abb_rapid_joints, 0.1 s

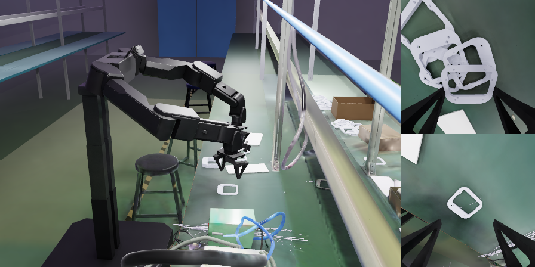R joints -70 36 89 -67 -75 13 73, 525 -243 85, 0 0 -100, 71 -70 0, 99. L joints 75 -24 -105 46 -11 -64 25, 532 237 33, -8 -16 -98, -87 50 -1, 87. Camera 560 -1766 809, -10 93 -34, 99 10 0
T_ROB_R: MoveAbsJ [-69.8,36.2,88.9,-66.8,-75.1,12.7,73.0], vmax, fine, tool0;
T_ROB_R: g_MoveTo 98.7;
T_ROB_L: MoveAbsJ [75.3,-23.9,-105.0,46.2,-11.3,-63.9,25.1], vmax, fine, tool0;
T_ROB_L: g_MoveTo 87.1;

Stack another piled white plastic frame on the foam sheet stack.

T_ROB_R: MoveAbsJ [-69.6,36.1,88.9,-66.4,-75.5,13.0,73.1], vmax, fine, tool0;
T_ROB_R: g_MoveTo 100.0;
T_ROB_L: MoveAbsJ [74.1,-24.1,-94.8,40.8,8.1,-72.0,2.0], vmax, fine, tool0;
T_ROB_L: g_MoveTo 80.2;
